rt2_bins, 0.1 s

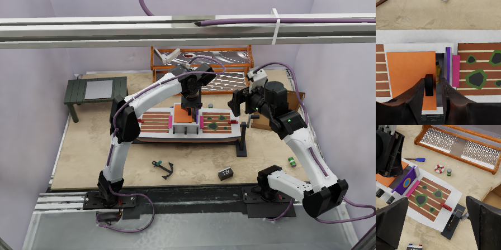R 221 -190 327, 85 47 -24, 48 -88 -1, 87. L 289 -16 216, 55 -3 -83, -6 -100 0, 24. Camera -638 29 1172, 66 -2 -75, -4 -100 0

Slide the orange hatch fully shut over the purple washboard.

0 128 128 128 128 128 128 0 128 125 128 128 128 128 185
